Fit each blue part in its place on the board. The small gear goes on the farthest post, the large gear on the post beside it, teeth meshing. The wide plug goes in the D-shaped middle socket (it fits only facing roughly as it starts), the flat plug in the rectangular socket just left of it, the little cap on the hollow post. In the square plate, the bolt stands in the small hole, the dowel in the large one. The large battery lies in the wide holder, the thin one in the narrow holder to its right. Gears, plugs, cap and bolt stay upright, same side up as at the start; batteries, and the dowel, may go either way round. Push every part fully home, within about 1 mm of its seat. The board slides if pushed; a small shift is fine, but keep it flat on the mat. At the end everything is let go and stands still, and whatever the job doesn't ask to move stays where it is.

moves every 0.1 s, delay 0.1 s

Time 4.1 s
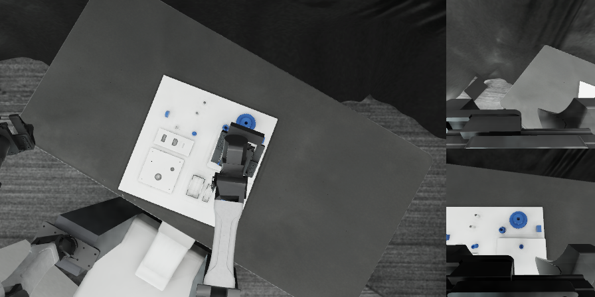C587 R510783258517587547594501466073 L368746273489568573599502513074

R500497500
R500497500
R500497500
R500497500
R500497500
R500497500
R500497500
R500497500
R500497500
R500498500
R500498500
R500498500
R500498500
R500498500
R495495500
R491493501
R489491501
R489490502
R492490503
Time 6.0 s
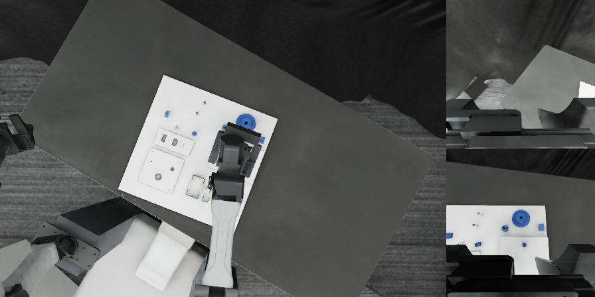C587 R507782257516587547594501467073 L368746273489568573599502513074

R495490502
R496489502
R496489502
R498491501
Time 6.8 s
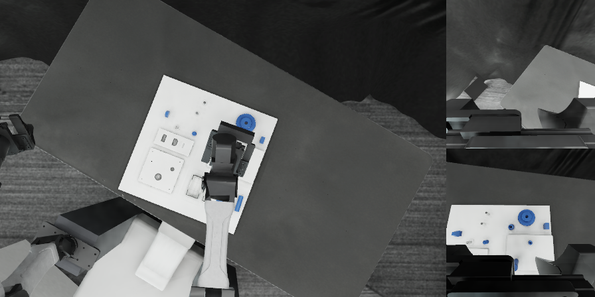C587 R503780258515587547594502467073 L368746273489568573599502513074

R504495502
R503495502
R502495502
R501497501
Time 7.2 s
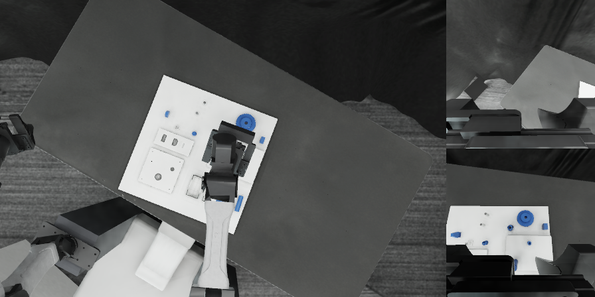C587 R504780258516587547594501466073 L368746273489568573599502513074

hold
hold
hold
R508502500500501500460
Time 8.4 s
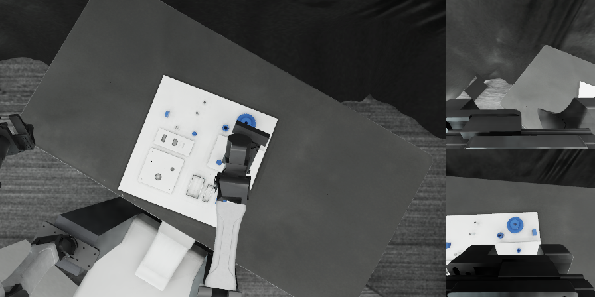C587 R513780259520585549592501461027 L368746273489568573599502513074

R501532503496497501500
R501531507497497501500
R502530506497497501500
R502528507497497501500
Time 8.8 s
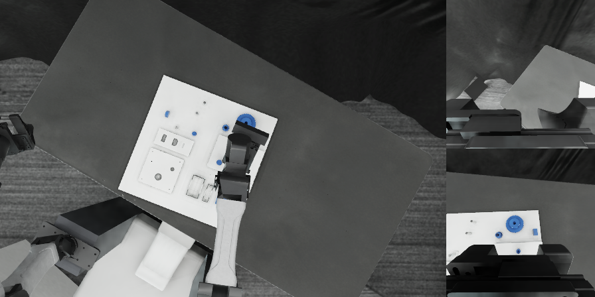C587 R513784260520586548592500462027 L368746273489568573599502513074

R503523508498497501500
R503522510
R502522509
R502522507
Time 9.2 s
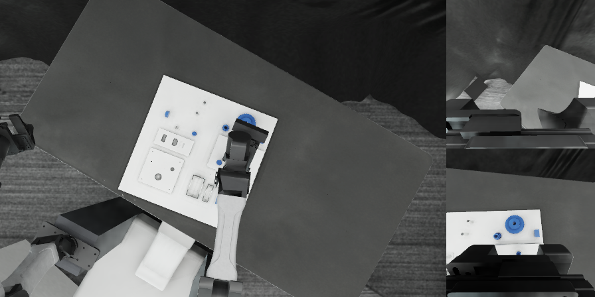C587 R514786261520586548593500462027 L368746273489568573599502513074

R502522506
R502520505
R501519505
R501518504
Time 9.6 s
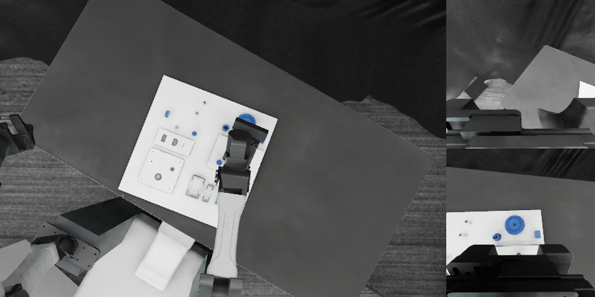C587 R514788262520586547593499462027 L368746273489568573599502513074

R501518504
R501518503
R501518503
R500516502
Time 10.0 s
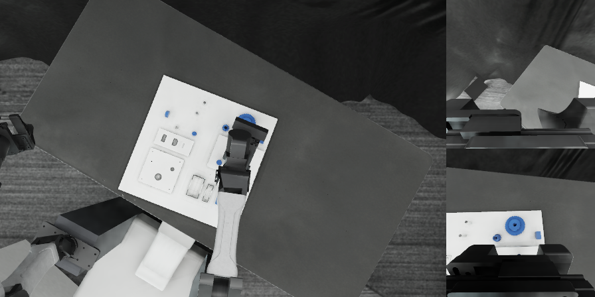C587 R514789262519586548593500463027 L368746273489568573599502513074

R501511501
R501503501
R502498501
R502497501
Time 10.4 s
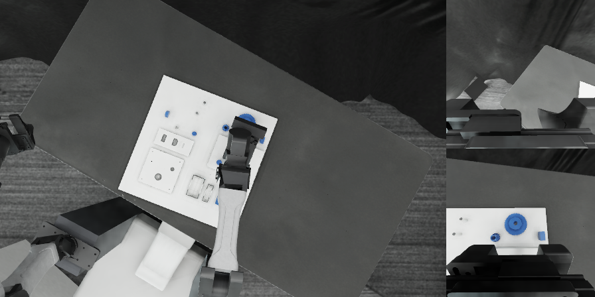C587 R513793262518587546594500465027 L368746273489568573599502513074

R501498500
hold
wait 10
R500499500500500500473
R499499500500500500473
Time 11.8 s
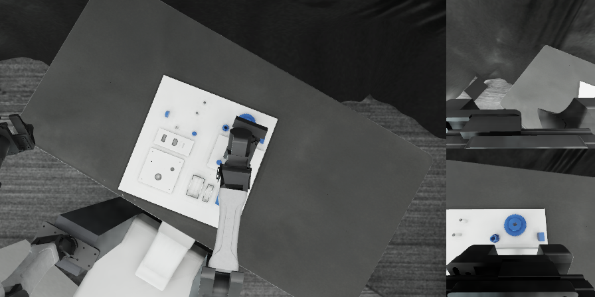C587 R514792263518587547594500465021 L368746273489568573599502513074

R499499500500500500486
R499499500500500500491
R500499499500501500491
R500499499500501500491
R501492501502500499491
R501486504504500499491
R501478504506500499491
R501471505507500499491
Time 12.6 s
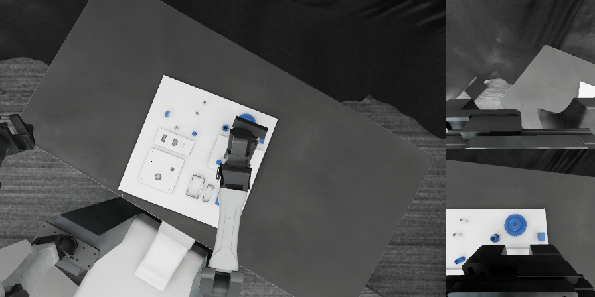C587 R514792263518586547594500465010 L368746273489568573599502513074

R501463505509500498491
R501459506510500498491
R491452502507500498491
R481449498503500499491
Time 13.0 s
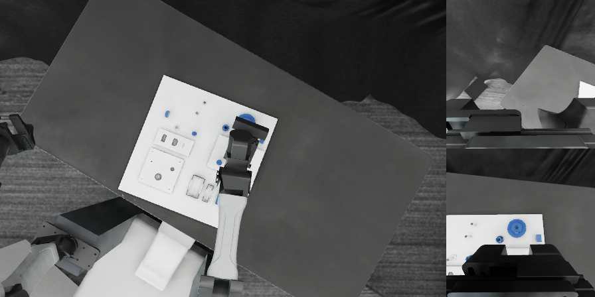C587 R514784264518583552594502465009 L368746273489568573599502513074

R469458492499500499491
R458468486
R456481479495501500491
R457492476493502500491
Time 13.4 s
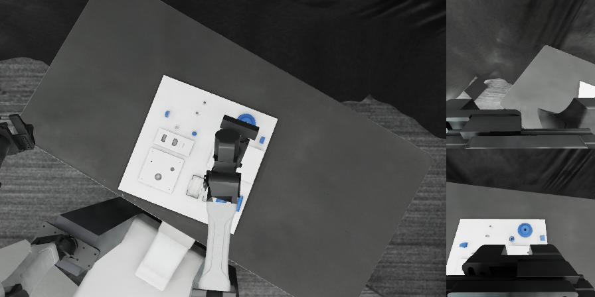C587 R504771264518581556594502467009 L368746273489568573599502513074

R461498476493503500491
R464500477494504500491
R462500477494504499491
R461499477495504499491
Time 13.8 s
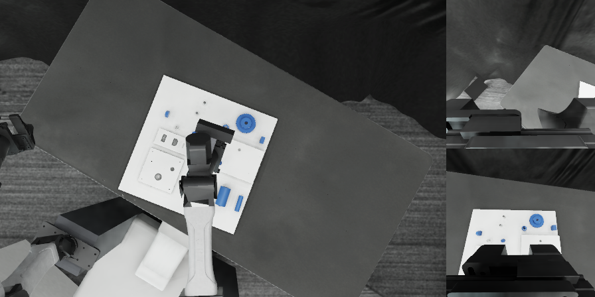C587 R489771259516584551595501468009 L368746273489568573599502513074

R461498478495504499491
R462500478495504499491
R463501478495504499491
R464501480496504499491
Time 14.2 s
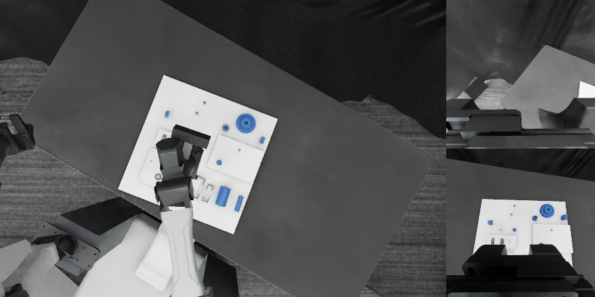C587 R476771254516586548595499468009 L368746273489568573599502513074

R468511484496504499491
R474519487497504499491
R481526490497504499491
R491526492496504498491
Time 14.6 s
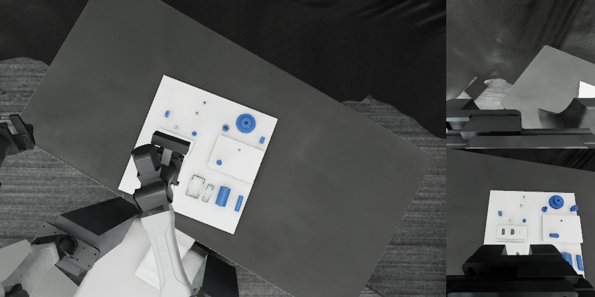C587 R464774249516588545595499468009 L368746273489568573599502513074

R495526496497504498491
R497525501499503498491
R497530500498502498491
R497531499497501498491
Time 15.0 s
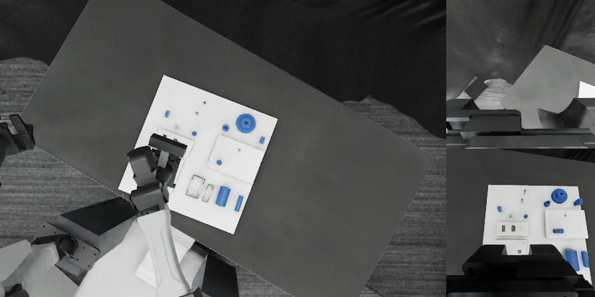C587 R462778248517588543594498466009 L368746273489568573599502513074

R497528500498501498491
R498526501
R499526501
R499525501498501498491
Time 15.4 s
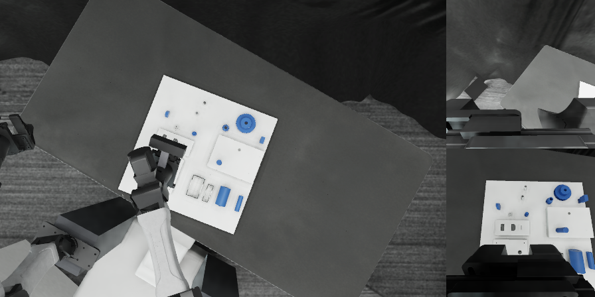C587 R462781248517589543594498466009 L368746273489568573599502513074

R499525500498501498491
R500525499498501498491
R500523498497501498491
R500520499497501498491
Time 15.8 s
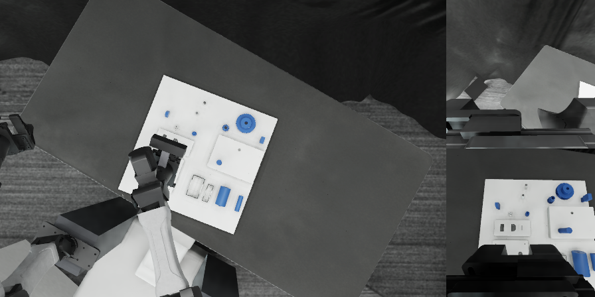C587 R462784248517588543594499466009 L368746273489568573599502513074

R500517500498501498491
R500516500
R500515500
R500515499498501498491
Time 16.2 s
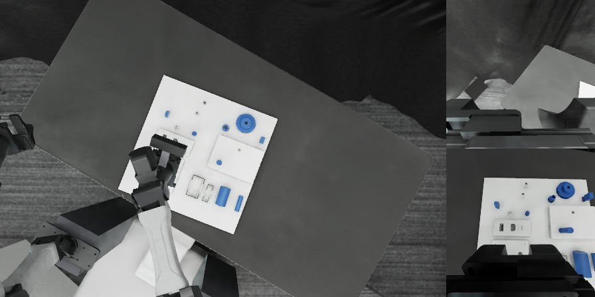C587 R462785248517588543594498466009 L368746273489568573599502513074

R500514498498501498491
R500511497
R500505498
hold
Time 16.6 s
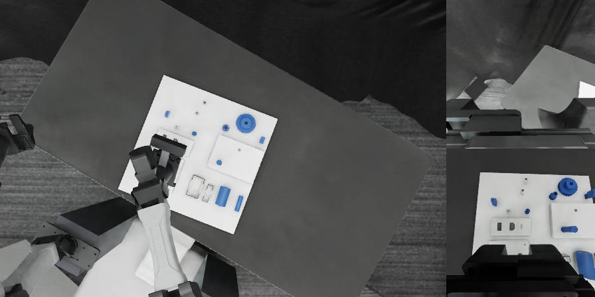C587 R462788248519589541594496465009 L368746273489568573599502513074

R500498501
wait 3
R500501500499500500491
R501504500
R501507500498500499491
R501509499
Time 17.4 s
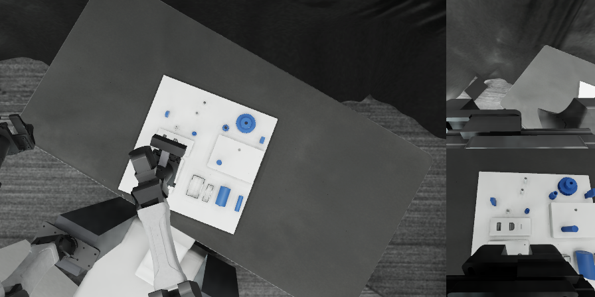C587 R462789248520589541594496465009 L368746273489568573599502513074

R501507500
R500504500
R500502500
R500502500
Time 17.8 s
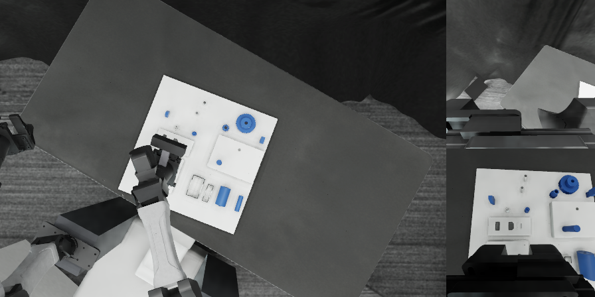C587 R462790247520589540594495465009 L368746273489568573599502513074

R500502500
R500502500
R500502500
R500502500
hold
R500502500
R500502500
R500502500
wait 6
R500501500
R499501502
R499503501
R499505500
R500502499502500502491
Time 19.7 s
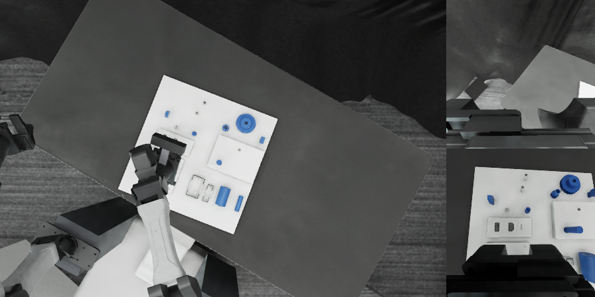C587 R462792248521589540593494465009 L368746273489568573599502513074

R499505498504500503491
R500505498504500503491
R499505498503500502491
R499504499
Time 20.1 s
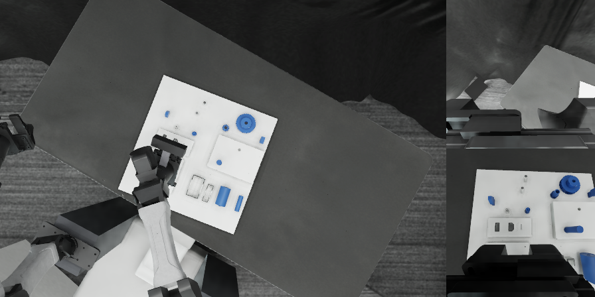C587 R462792248520588542593496465009 L368746273489568573599502513074

R499504499
R499504499
R499504498
R499504498
R499503498
R499501499501500502519
R499497499502500502519
R499498499501500502518
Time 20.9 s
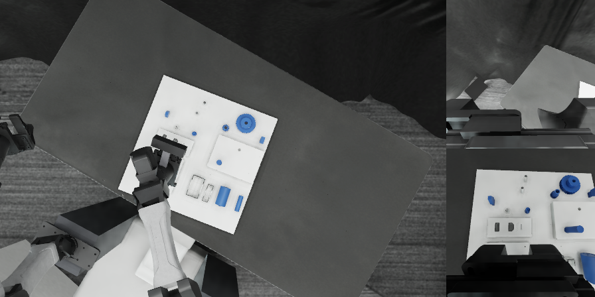C587 R462793248520588543593496465029 L368746273489568573599502513074

R499495500
R498482504505500503500
R497471506508500504500
R497461507510500505500
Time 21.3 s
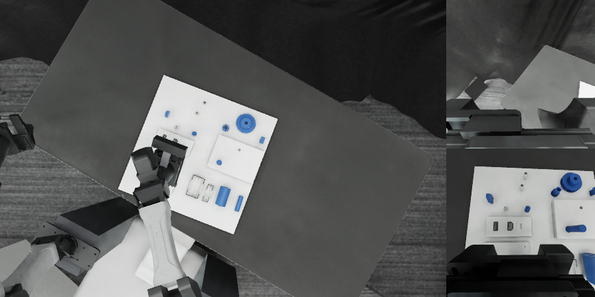C587 R462794248520588542593495465028 L368746273489568573599502513074

R497452507512500505500
R514442509512500504500
R531434512512500503500
R542443513510499502500
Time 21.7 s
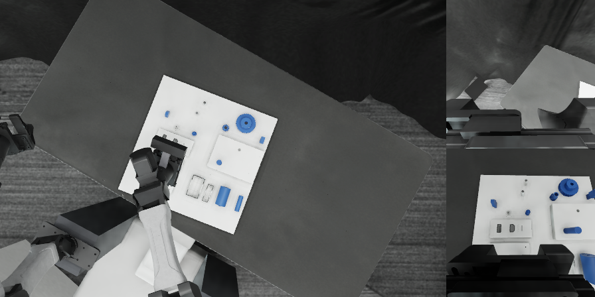C587 R463789249519587546594498465028 L368746273489568573599502513074

R551454513509499501500
R549463511508498500500
R531468508507496500500
R528470507508495500500
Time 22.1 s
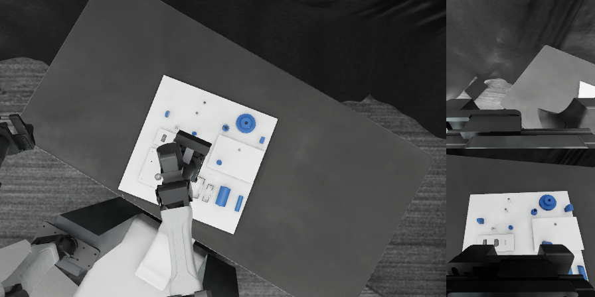C587 R479783253521585548592499461028 L368746273489568573599502513074

R529471507508495500500
R536471509508496500500
R532470508508497500500
R536470509509497499500
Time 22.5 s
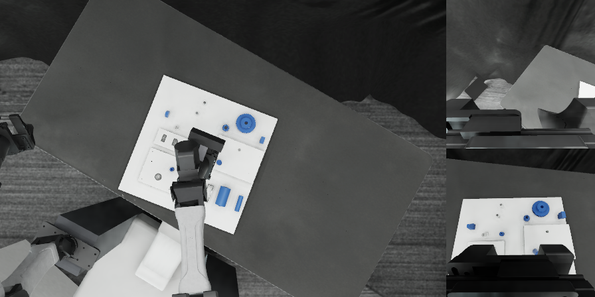C587 R491783256521584549592499462028 L368746273489568573599502513074

R535470510509496499500
R538471512509495499500
R528472510508495499500
R533472511508496498500
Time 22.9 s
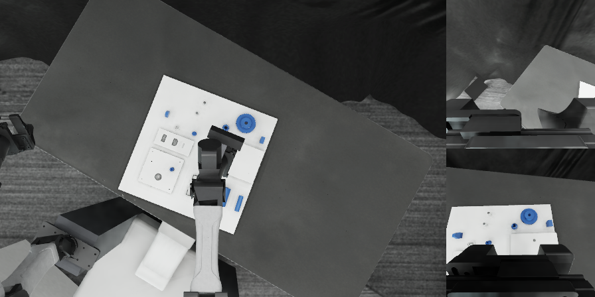C587 R500782257521583551593500462028 L368746273489568573599502513074

R535473514509496498500
R540474516509496498500
R531478515508496498500
R534486513506497498500
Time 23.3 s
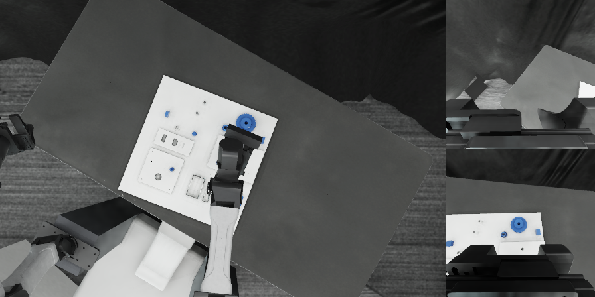C587 R512779260522581555593500463028 L368746273489568573599502513074

R535492512505496498500
R536493513506496498500
R527490512506496498500
R522492510506497498500
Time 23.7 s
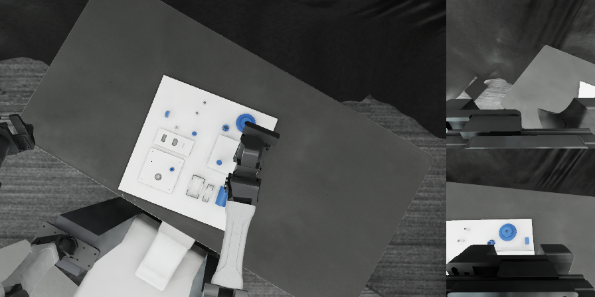C587 R523782262523580555593499463028 L368746273489568573599502513074

R516493511507496498500
R513495511507496498500
R510496509506497498500
R505499506504497499500
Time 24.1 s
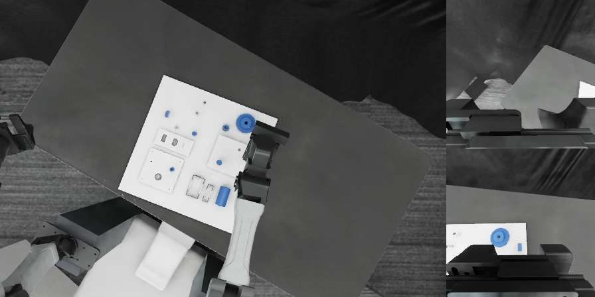C587 R528784265523578558593499463028 L368746273489568573599502513074

R504502502503498499500
R503501500
R503501499
R503500500
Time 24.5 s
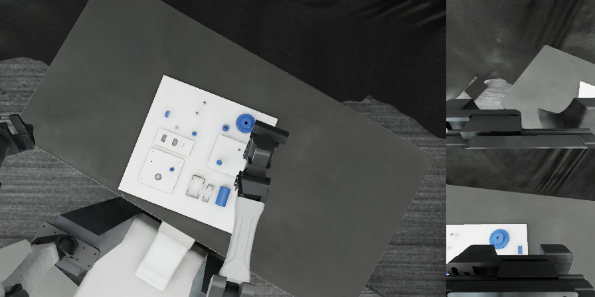C587 R529787265523577559593499464028 L368746273489568573599502513074

R503498501
R503499500
R503500500
R503498500
